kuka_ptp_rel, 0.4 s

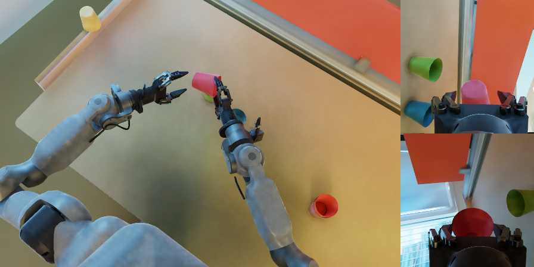R joints -23 73 -30 85 137 6 18, 590 220 227, 58 76 -28, -26 -15 -95, 75. L joints 74 -42 -34 -100 -145 19 -13, 545 308 234, 88 -41 -24, 30 9 95, 80. Camera 117 -59 1322, 27 19 -94, 58 -81 0

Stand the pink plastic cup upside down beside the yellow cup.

R: PTP_REL {A1 0.51, A2 0.84, A3 -0.84, A4 -1.62, A5 1.52, A6 -0.22, A7 -2.08}
R: GRIP(58.2)
L: PTP_REL {A1 -0.25, A2 -1.70, A3 -0.11, A4 -0.11, A5 0.21, A6 0.53, A7 -0.19}
L: GRIP(80.5)
